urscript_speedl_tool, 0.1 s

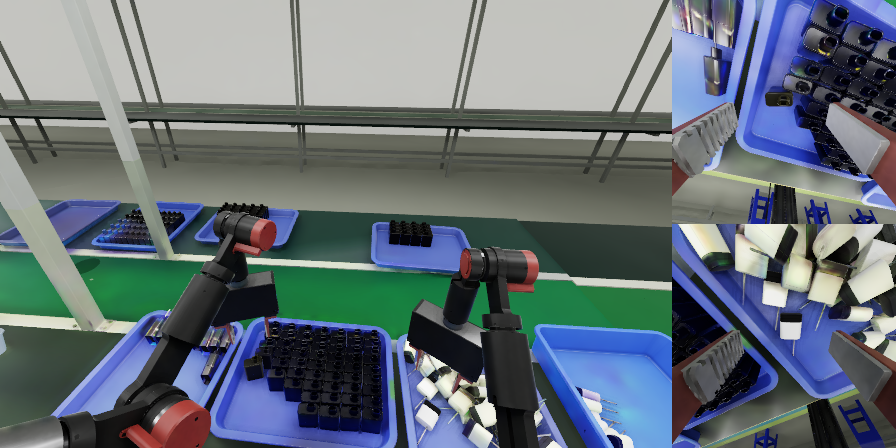R 216 583 362, 0 100 0, 77 0 -64, 70. L -194 564 447, 0 100 0, 97 0 26, 70. Base. Camera 709, 0 51 86, 100 -1 0

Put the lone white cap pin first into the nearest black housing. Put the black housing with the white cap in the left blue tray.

speedl(in_tool([-0.009, 0.012, 0.018, 0.02, 0.00, 0.03]), a=5) # right
rq_move(88) # right
speedl(in_tool([-0.009, 0.001, 0.011, 0.01, -0.03, -0.03]), a=5) # left
rq_move(83) # left
set_base([0.000, 0.000, 0.00])
